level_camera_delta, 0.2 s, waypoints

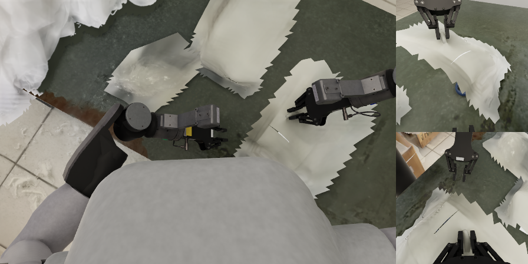R 230 749 202, -67 73 -9, -14 -1 99, 11. L 65 833 166, 79 61 1, 1 0 -100, 19. Camera 905, 0 98 20, 100 0 0

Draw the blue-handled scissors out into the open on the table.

R522482485511498510489 L500500500500500500499
